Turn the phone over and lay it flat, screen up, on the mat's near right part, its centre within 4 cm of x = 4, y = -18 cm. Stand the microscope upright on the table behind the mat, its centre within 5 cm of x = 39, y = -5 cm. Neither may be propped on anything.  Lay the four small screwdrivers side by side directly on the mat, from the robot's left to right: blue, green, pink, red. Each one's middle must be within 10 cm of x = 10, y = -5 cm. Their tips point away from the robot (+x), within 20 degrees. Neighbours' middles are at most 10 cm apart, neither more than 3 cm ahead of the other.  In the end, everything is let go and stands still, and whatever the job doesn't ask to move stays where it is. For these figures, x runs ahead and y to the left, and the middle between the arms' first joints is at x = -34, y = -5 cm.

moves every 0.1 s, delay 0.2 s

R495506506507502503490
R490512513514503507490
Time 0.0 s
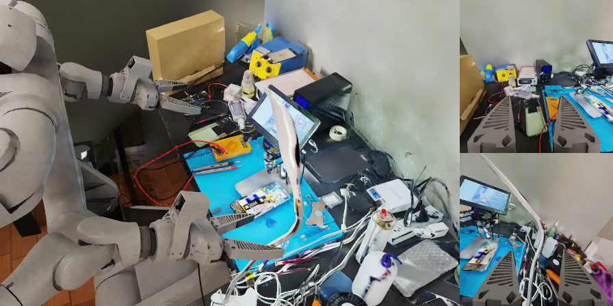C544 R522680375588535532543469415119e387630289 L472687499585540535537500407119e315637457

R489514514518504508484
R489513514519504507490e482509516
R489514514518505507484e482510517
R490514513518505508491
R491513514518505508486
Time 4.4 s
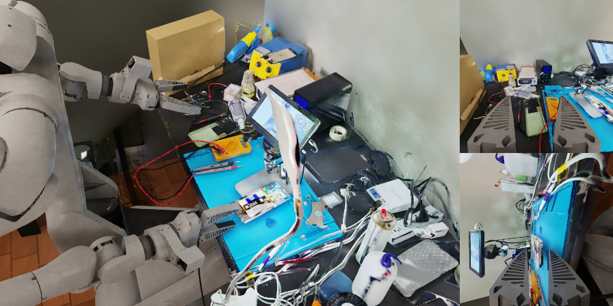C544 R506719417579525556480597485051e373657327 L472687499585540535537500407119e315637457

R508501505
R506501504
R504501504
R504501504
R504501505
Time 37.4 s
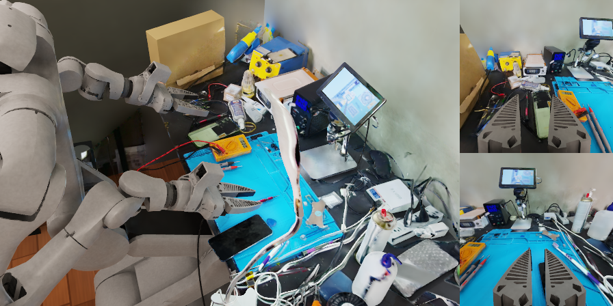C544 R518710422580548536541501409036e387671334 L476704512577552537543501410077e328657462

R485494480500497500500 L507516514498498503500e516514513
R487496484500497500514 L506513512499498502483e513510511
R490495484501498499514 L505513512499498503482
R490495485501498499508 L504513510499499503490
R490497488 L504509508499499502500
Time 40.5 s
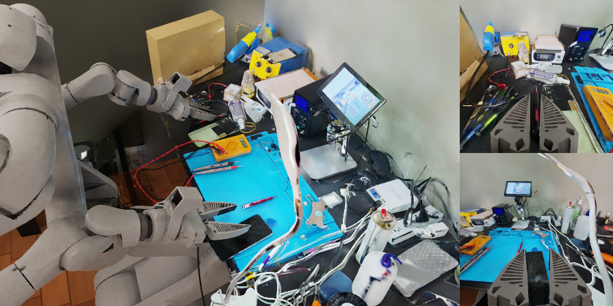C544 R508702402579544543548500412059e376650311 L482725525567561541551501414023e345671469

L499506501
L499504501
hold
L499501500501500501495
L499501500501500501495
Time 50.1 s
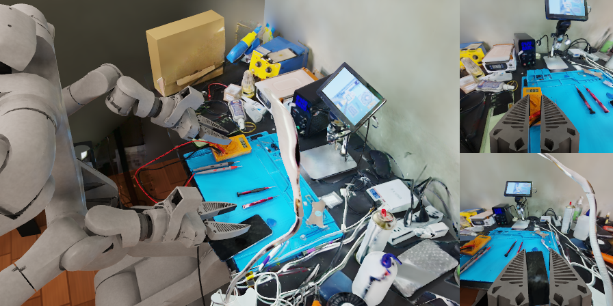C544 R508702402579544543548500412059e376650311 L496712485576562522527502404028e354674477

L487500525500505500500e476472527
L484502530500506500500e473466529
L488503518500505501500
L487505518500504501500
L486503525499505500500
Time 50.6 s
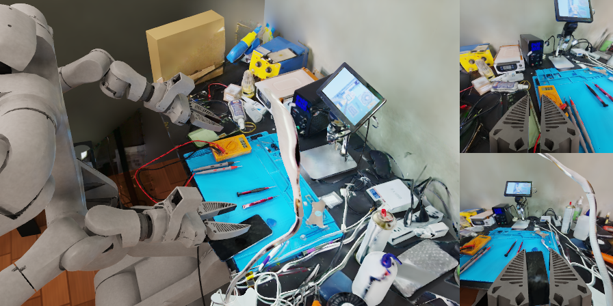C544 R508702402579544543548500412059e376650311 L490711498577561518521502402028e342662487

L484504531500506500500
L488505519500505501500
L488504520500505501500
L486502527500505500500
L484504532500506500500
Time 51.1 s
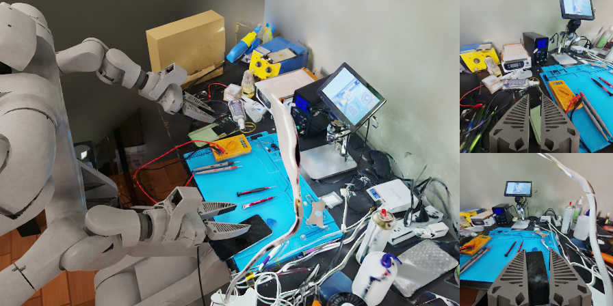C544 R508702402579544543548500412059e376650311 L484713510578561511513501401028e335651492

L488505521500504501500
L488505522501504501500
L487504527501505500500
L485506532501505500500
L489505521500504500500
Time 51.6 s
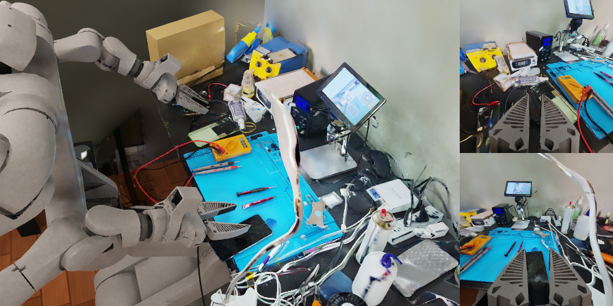C544 R508702402579544543548500412059e376650311 L477714523579561505505501400028e331642496

L491506517500503500515
L491507516500503500515
L492506516501503500510
L494505513
L495504510
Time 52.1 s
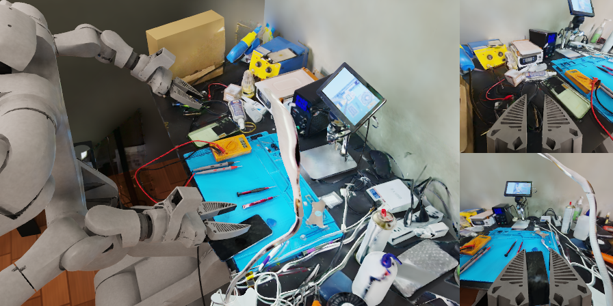C544 R508702402579544543548500412059e376650311 L472717533579561501500501400042e331638499

L496503508500502501500
L497502506
L498501506
L498500505
L499500505501502499500
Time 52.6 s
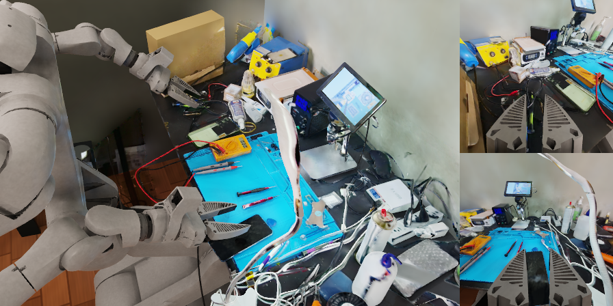C544 R508702402579544543548500412059e376650311 L470719538578562499498501400043e332637501

L499501505
L499501503
hold
hold
hold
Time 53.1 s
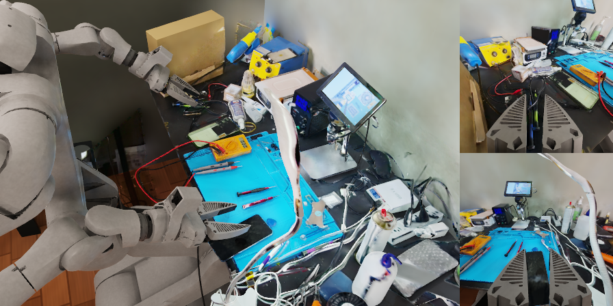C544 R508702402579544543548500412059e376650311 L469720540579561499497501400043e332637501

hold
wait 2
L502501500500500500495
L504502499500499500495
L505503500500498500492
L505504500500498500492
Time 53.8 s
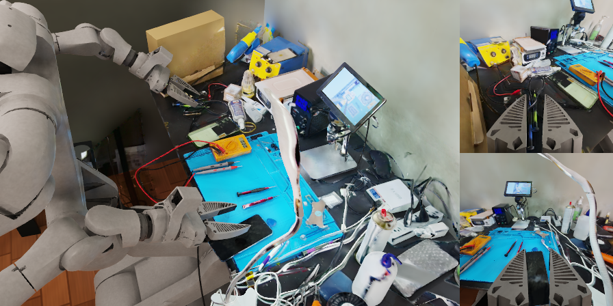C544 R508702402579544543548500412059e376650311 L469720540579561498496501400040e333637501

L505504500500498501492
L504503501500498501492
L504503500500498500492
L503502500500499500492
L502503500500499500494
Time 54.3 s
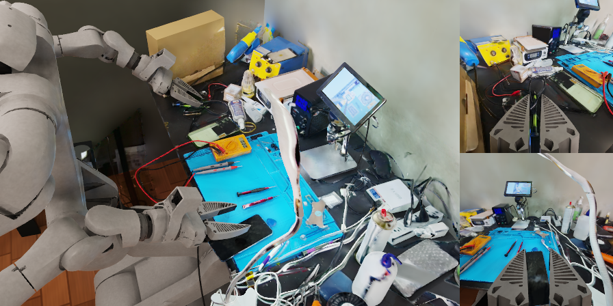C544 R508702402579544543548500412059e376650311 L471722540579562500499502400024e334638502

L501505501
L500505501
L500504502
L500505502
L500504502
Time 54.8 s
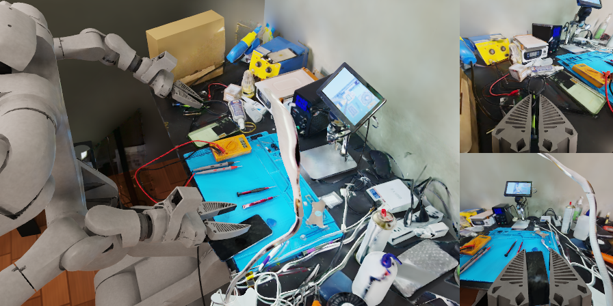C544 R508702402579544543548500412059e376650311 L472724539579562501500502400017e334640501

L500504502
L500505502
L500504502
L500502502
L500501502
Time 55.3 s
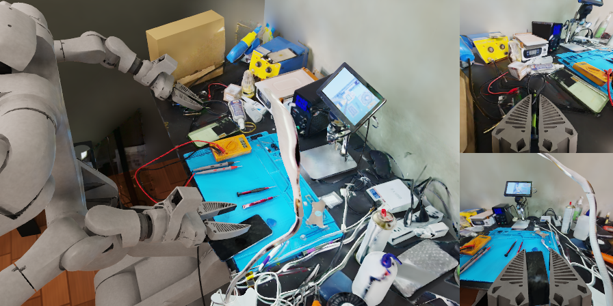C544 R508702402579544543548500412059e376650311 L472726539579562501500502400017e335640501

L500501502500499500495
L500500502500499500495
L499500502500500500494
L499500501500500500495
L500501501500500500495
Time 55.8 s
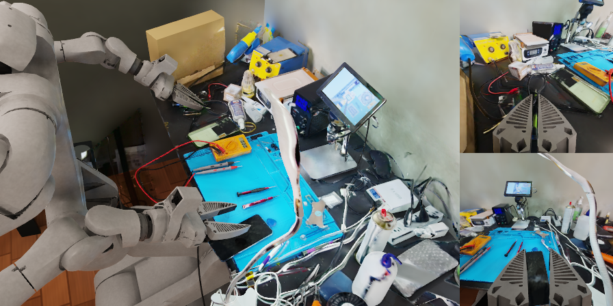C544 R508702402579544543548500412059e376650311 L472726539579562501500502400011e335641501

L500500501500500500495
L500500500500500500506
hold
hold
hold
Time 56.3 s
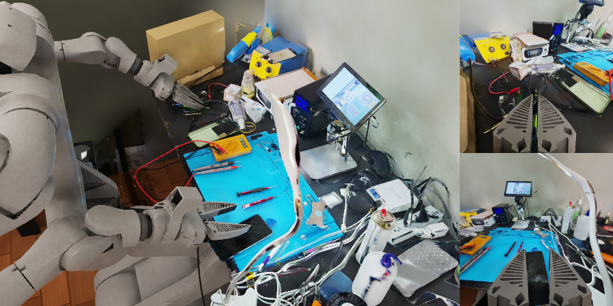C544 R508702402579544543548500412059e376650311 L472726539579561501500502400010e335641501

hold
L489492500
L478484500
L468486495
L464489491
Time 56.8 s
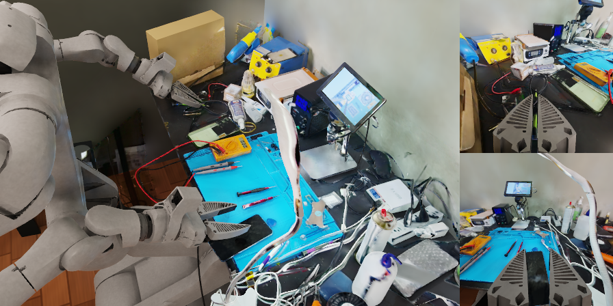C544 R508702402579544543548500412059e376650311 L470724541579561502500503400010e333639500

L476495492
L501487479499498500500
L520475465499496500500
L523480462499495500500
L522491466499496500500
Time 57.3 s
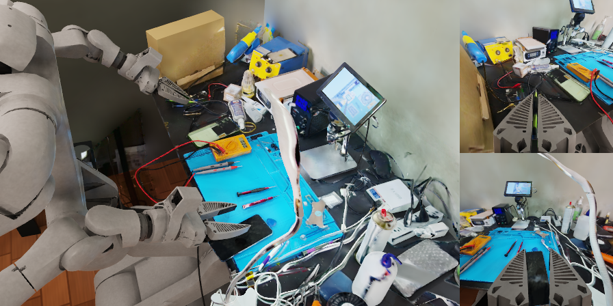C544 R508702402579544543548500412059e376650311 L463717535579561503502503400010e326635494

L523495468499496500500
L517495479
L517495479500497499500
L520496476500496500500
L524495469499496500500
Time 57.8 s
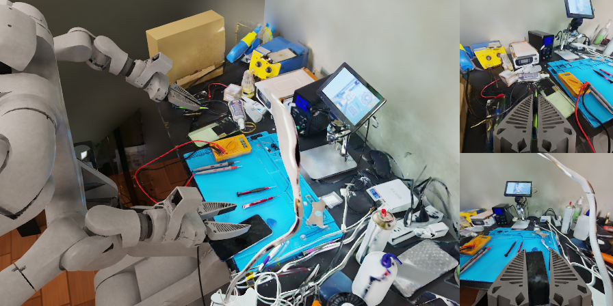C544 R508702402579544543548500412059e376650311 L472713521578562509509502400010e327640492

L518495480500497499500
L518494480500497499500
L521496476500496500500
L525494470500496499500
L519493481500497499500
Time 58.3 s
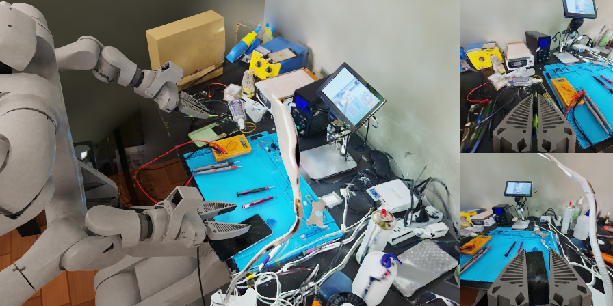C544 R508702402579544543548500412059e376650311 L481712509577562514516502401010e333650490

L518493481500497499500
L521495476500496499500
L525494471499496499500
L519494482500497499500e524518498
L519494481500498499500e524514501
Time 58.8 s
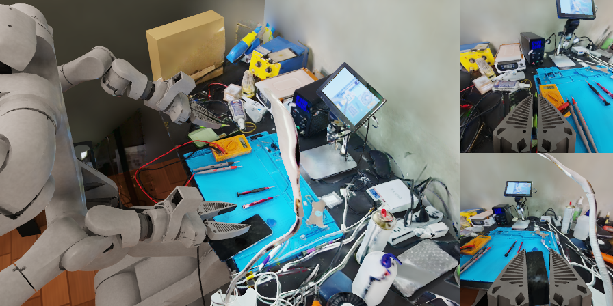C544 R508702402579544543548500412059e376650311 L491712497576562519522502403010e345664487

L521497476500498499500
L524497471500498499500
L516497483
L516498483
L519502477500498500500e528513493
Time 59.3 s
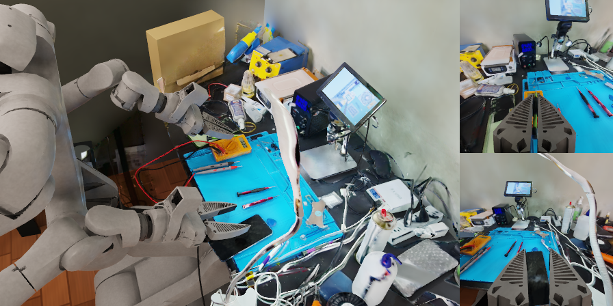C544 R508702402579544543548500412059e376650311 L501711485576562521526502403010e359674484

L522502471e533515488
L517499481
L517499482
L519501476
L523501471
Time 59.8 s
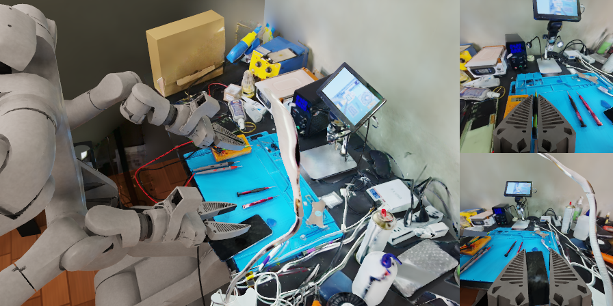C544 R508702402579544543548500412059e376650311 L508712474575562522527502404010e371680479

L517499482e519508478
L516503482e514506477
L515511474
L516512473
L512506485
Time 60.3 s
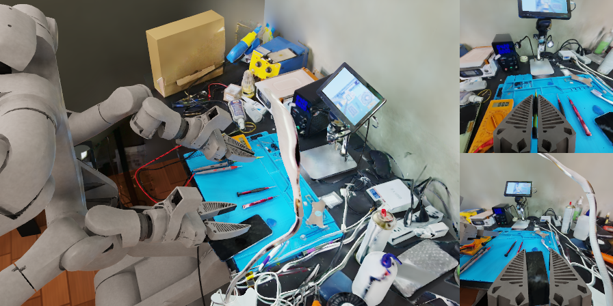C544 R508702402579544543548500412059e376650311 L517714462575562523527503404010e380683470

L507508493e502502486
L504512496e497501487
L501515491
L501513493
L501510496
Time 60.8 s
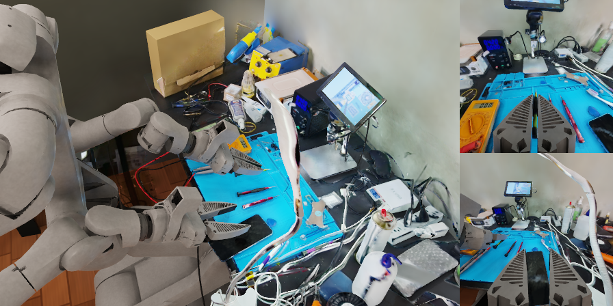C544 R508702402579544543548500412059e376650311 L521719456575561523528503404010e383684465

L501508497
L500507497e497500492
L500506497e497500491
L500507496
L501506497
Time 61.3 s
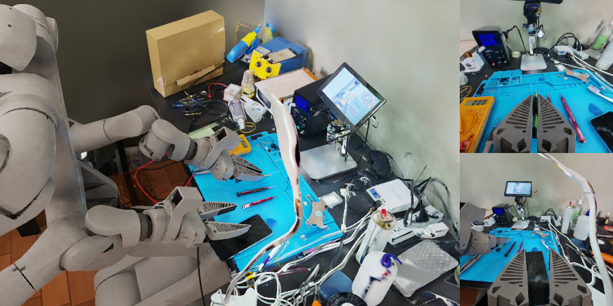C544 R508702402579544543548500412059e376650311 L522723455575561523527503404010e382684465

L501505498
L500502498500499500514
L500501498500499500510
L500500499499500500507
hold
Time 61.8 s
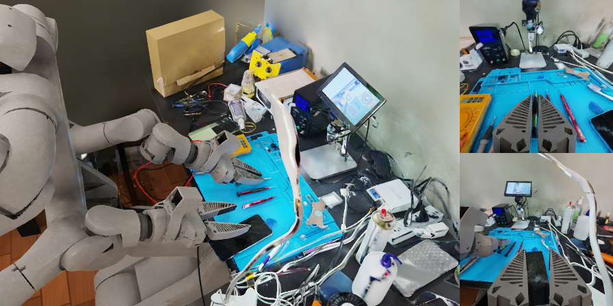C544 R508702402579544543548500412059e376650311 L522725454575562523528502404016e382684463

hold
L499501497
L499501498
hold
hold
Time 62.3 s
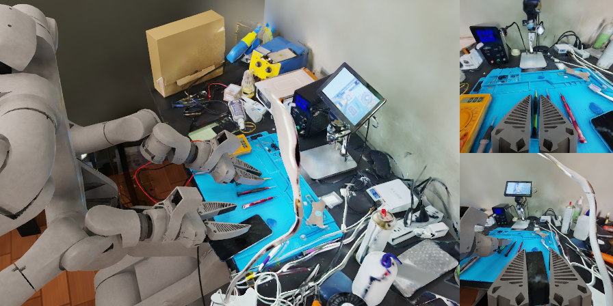C544 R508702402579544543548500412059e376650311 L522726454575562523528502404019e382684463

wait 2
L495480504
L490460508
L483467518
L478484525
L475494528
L484498515
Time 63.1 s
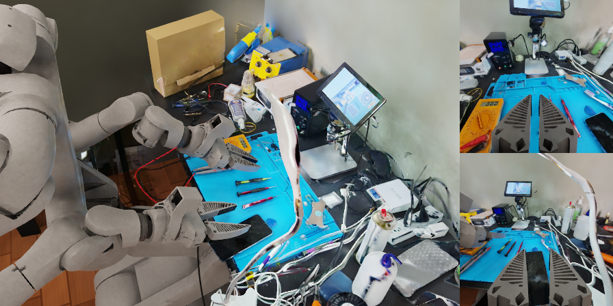C544 R508702402579544543548500412059e376650311 L517714459576561523528501404019e380684462

L483499515501500500507
L479498522500500500507
L475497528500500500505
L482499517
L482501517
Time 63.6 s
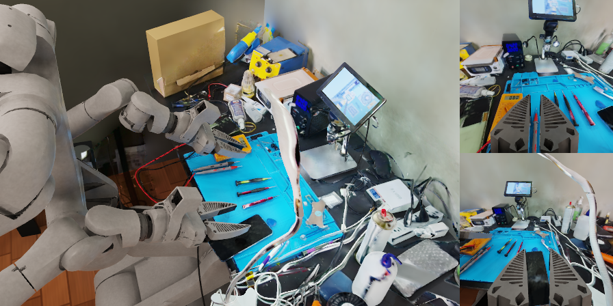C544 R508702402579544543548500412059e376650311 L508712471576561523529501404025e368681468

L479499523
L476498528501501501500e470482524
L484499517e479485522
L485500520501502500505
L482500526500502500505
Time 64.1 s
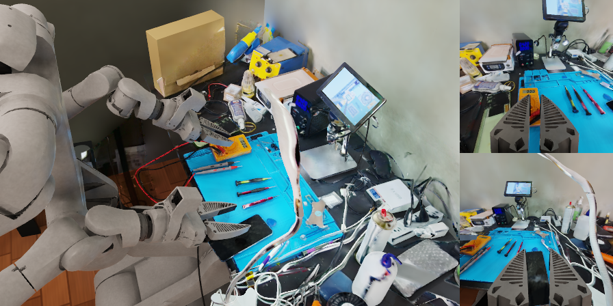C544 R508702402579544543548500412059e376650311 L498712481575562522527501404025e356675475

L477501529500503500500
L484502517e477477516
L485504518500502501500
L483503526500503501500
L479504531501504500500
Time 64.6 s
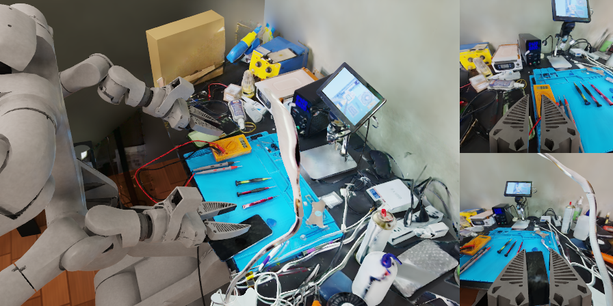C544 R508702402579544543548500412059e376650311 L490711493577561520524501403029e343664483

L485505518
L484506520500502501500
L482504527500503501500
L479505531500504501500
L485505520
